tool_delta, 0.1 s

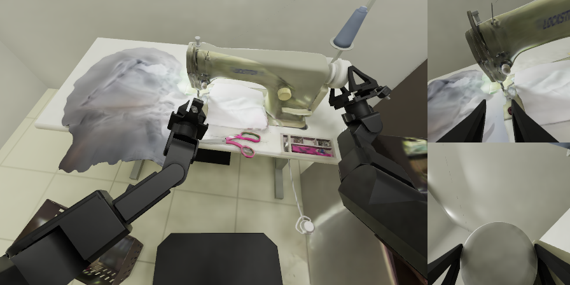R 400 405 469, -34 -39 85, 7 90 44, 82. L -59 441 378, 13 13 98, 93 34 -17, 31. Base. Camera 580, 0 87 50, 100 0 0

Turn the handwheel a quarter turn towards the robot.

R502501501499500502493 L500500500500500500502 B500500500
